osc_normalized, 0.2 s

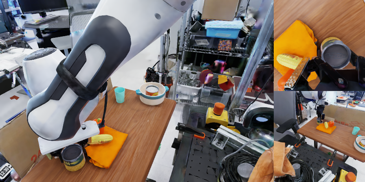R 631 167 41, 0 0 -100, 57 82 0, 65. Camera 290 406 531, 36 -75 -56, -90 -44 0

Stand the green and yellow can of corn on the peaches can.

[-0.010, 0.000, 0.055, 0.000, 0.000, 0.000, -0.47]
